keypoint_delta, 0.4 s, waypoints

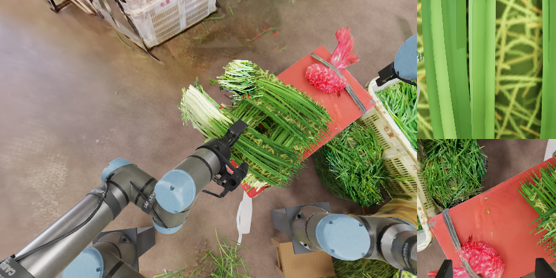R 517 617 326, -1 100 0, -99 -1 -17, 87. L 71 664 180, 50 67 54, -43 74 -52, 88. Camera 1329, -2 97 25, 100 2 0

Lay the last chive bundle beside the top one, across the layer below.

R500500500500500500500500500 L542507509500501501500501501
